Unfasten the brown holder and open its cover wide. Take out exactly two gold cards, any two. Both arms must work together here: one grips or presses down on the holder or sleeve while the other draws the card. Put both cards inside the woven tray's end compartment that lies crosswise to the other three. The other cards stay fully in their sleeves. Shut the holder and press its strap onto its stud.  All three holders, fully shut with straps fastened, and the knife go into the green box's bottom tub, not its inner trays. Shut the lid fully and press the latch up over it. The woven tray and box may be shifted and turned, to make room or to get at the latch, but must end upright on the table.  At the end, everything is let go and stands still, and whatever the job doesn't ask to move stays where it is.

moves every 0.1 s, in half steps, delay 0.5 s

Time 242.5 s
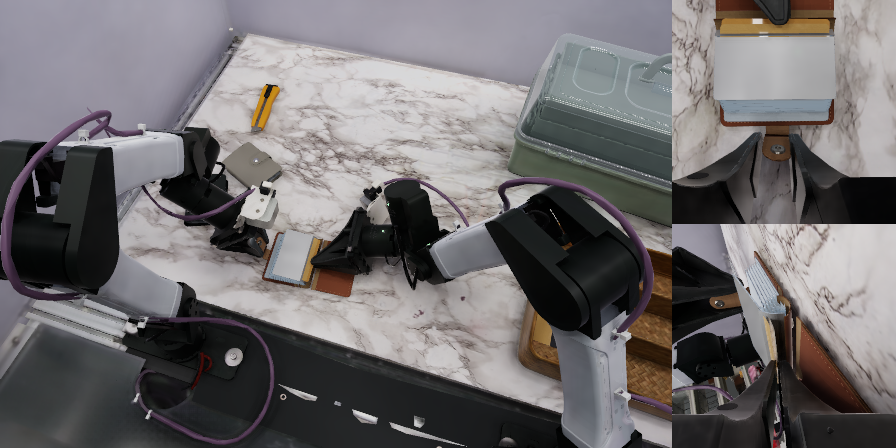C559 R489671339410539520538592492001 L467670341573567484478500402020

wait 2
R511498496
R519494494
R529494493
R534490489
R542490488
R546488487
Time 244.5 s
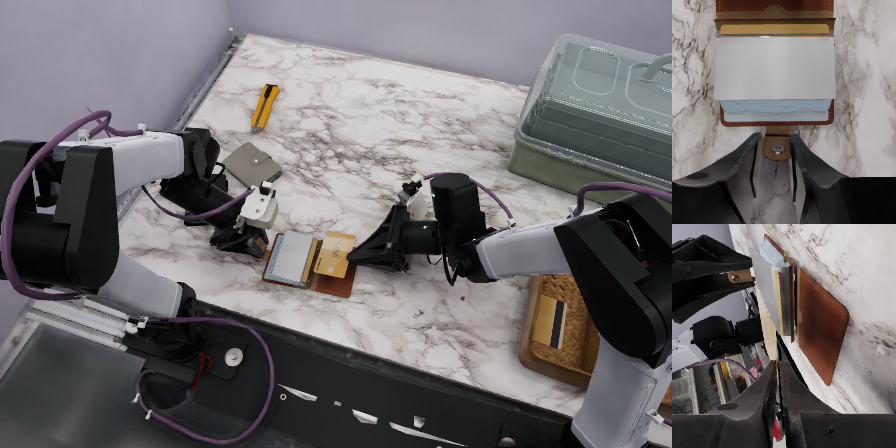C559 R508659338412540525540591492001 L467670341572567484478499402020

R593472464488494481500
R594468465491494484500
R568470470493492490500
R565470468493492490500
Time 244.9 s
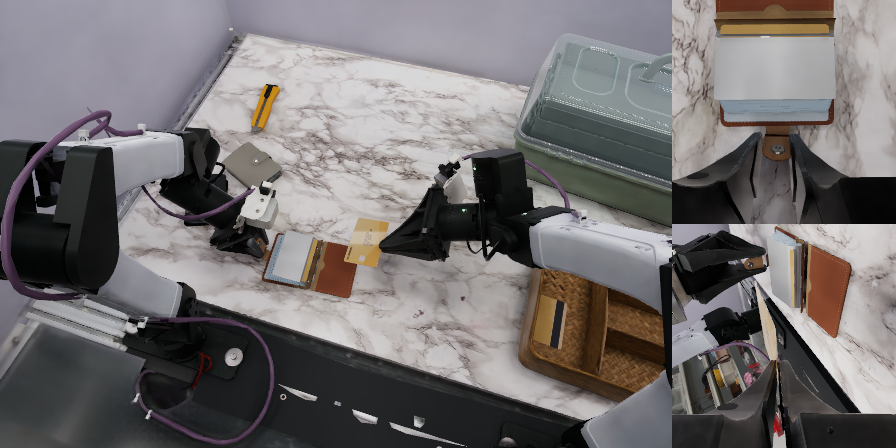C559 R522650336418551526549586487001 L467670341572567484478499402020

R569468467493492490500
R584462468494494489500
R567464474496496493500
R566464470495494491500
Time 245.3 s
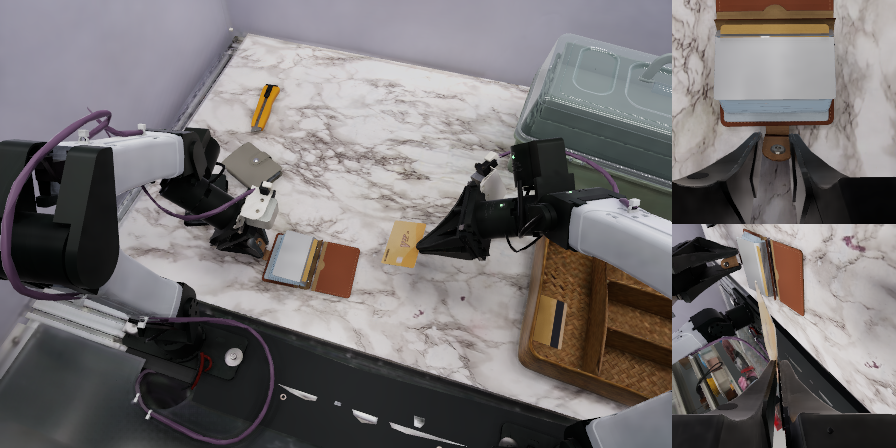C559 R536649335425560526557580481001 L467670341572567484478499402020

R567466466494492489500
R582462469494494487500
R569470473494496489500
R567478468490496489500
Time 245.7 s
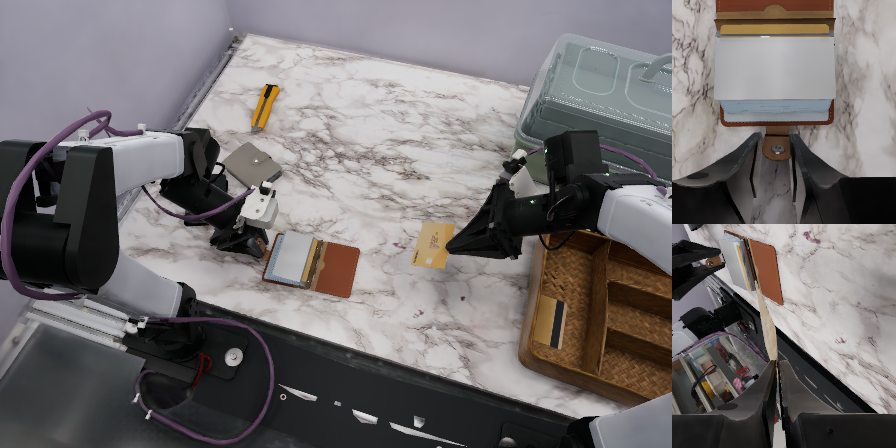C559 R547647335429565525561576478001 L467670341572567484478499402020

R568482463487494487500
R584480467487496487500
R569484472488498489500
R567484468486496490500
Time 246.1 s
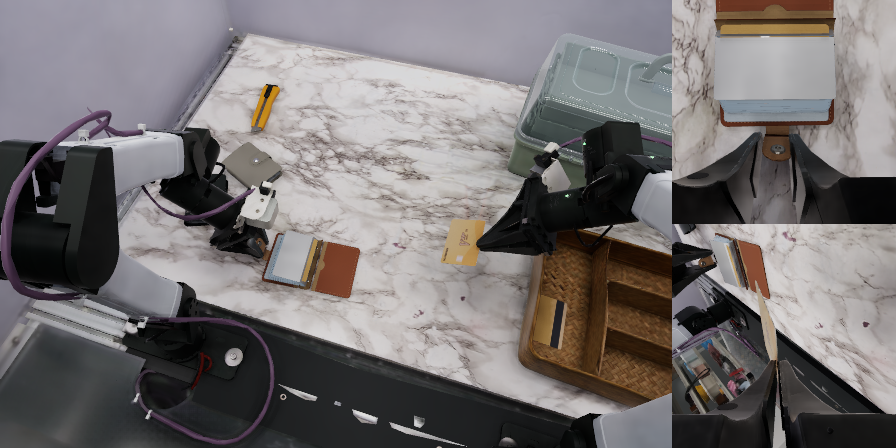C559 R558643334432569527565573479001 L467670341572567484478499402020

R564484465484494490500
R580478468484496488500
R566482470487498492500
R563494461483496487500
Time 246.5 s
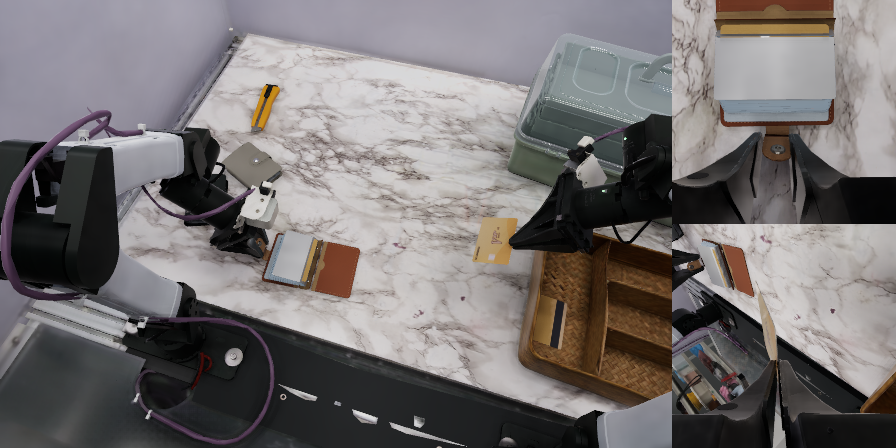C559 R570641334437573527569568477001 L467670341572567484478500402020

R561506455481494481500
R562510459481496479500
R565530460479498473500
R558548458477498468500
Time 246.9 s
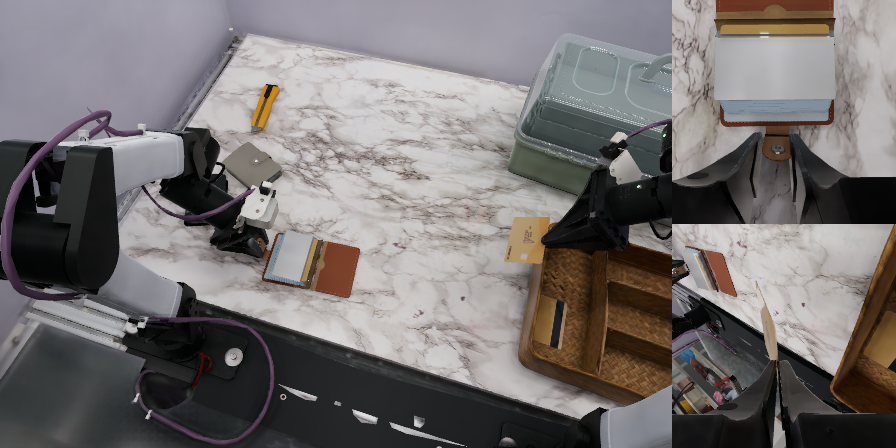C559 R581640333443578526573563474001 L467670341572567484478500402020

R536538463479496475500
R525548467482496483500
R515554470484496488500
R508546472485496492500
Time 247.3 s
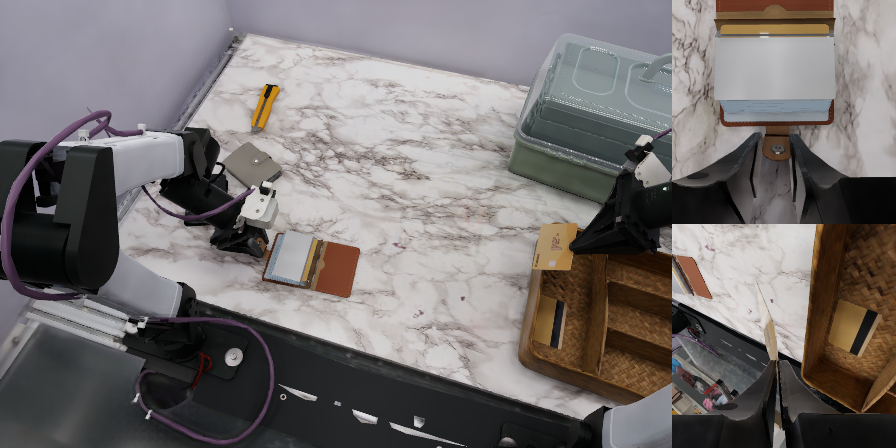C559 R590643331451584523580554472001 L467670341572567484478500402020

R505546475486498496500
R502540480491498497500
R498538482491498499500
R496536480489498499500
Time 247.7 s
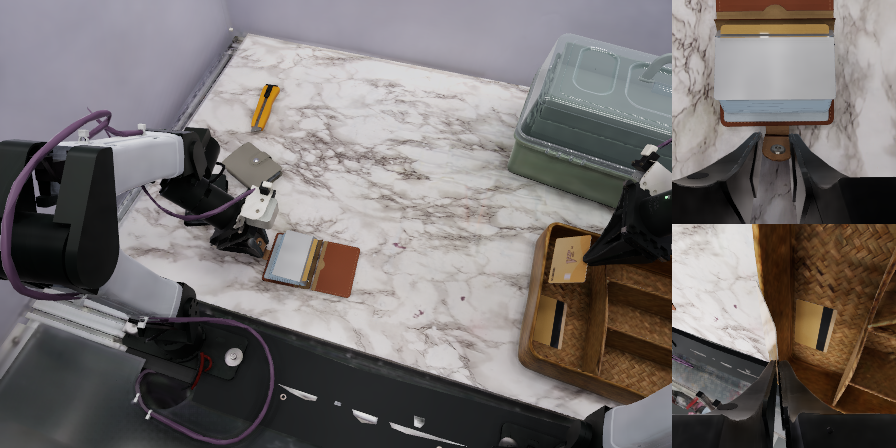C559 R595649329462591518585542470001 L467670341572567484478500402020

R496530482490498501500
R496526482490498501500
R494518481490498503500
R493518479490498503500
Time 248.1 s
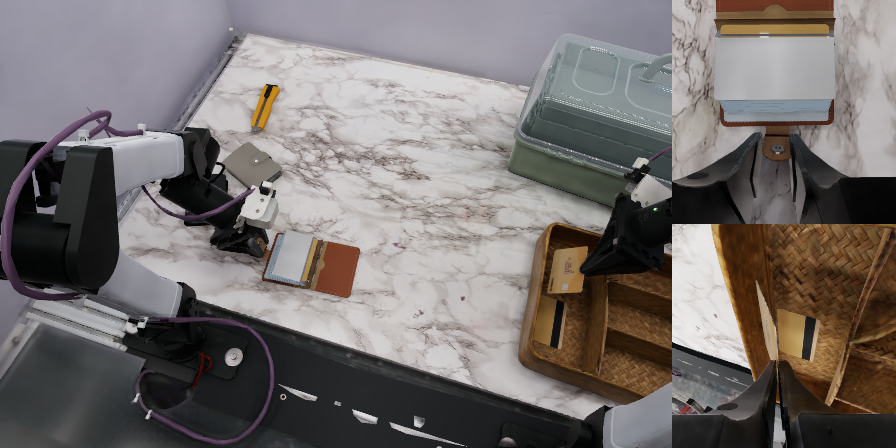C559 R596655328465592517587539469001 L467670341572567484478500402020

R491518480490498503500
R491520478489498504500
R491516478489498506500
R491512478489498506500
